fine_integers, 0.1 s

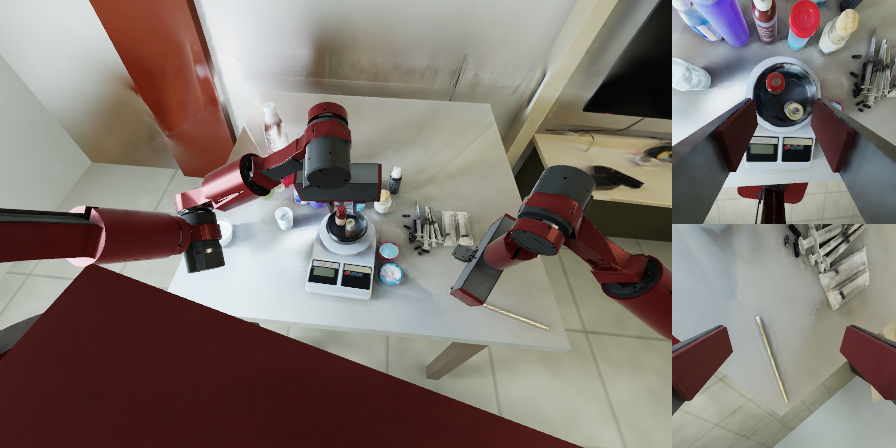R 482 -141 107, 34 0 -94, 90 -28 33, 92. L 518 154 150, 25 -2 -97, 26 -96 9, 45. Base. Head 20 54. Camera 93 23 711, 55 19 -81, 34 -94 1
48176,-14141,10703,23265,17348,4100,9177,51836,15383,15023,30349,4201,3868,4473,0,0,0,3406,9493

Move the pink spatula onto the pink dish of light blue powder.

48184,-14123,10718,23252,17353,4119,9161,51356,15254,15464,30217,2362,4107,4446,-6,3,5,3405,9490
